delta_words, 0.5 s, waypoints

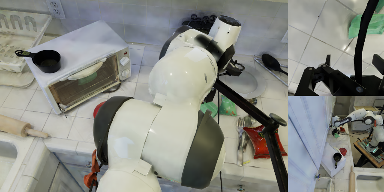R 208 757 562, -13 99 -5, 36 0 -93, 88. Camera 840, 0 80 59, 100 0 0

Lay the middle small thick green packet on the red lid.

R right 82 down 5 near 17 ccw 4
